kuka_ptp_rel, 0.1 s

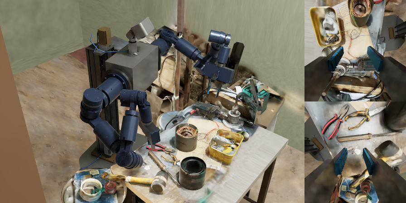R joints 164 -70 47 126 96 -125 -133, 339 -300 140, 7 14 -99, 80 -60 -3, 32. L joints -159 -99 127 -84 -64 120 26, 497 139 240, -6 -34 -94, -99 17 0, 51. Torso joints 448. Base. Head 5 58. Camera 940 -1459 1295, -38 73 -56, 89 46 0

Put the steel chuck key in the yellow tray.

R: PTP_REL {A1 -0.21, A2 0.00, A3 -0.32, A4 0.16, A5 0.73, A6 -0.08, A7 0.29}
R: GRIP(31.3)
